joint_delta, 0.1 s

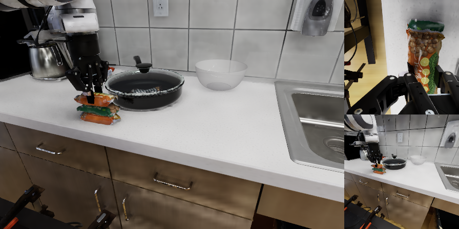R joints 16 -7 -10 -147 -5 138 99, 432 41 75, -2 -3 -100, 100 -3 -2, 30. Camera 9 -336 293, 83 30 -47, 33 -94 -2

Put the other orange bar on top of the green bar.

R504510499494520529487470
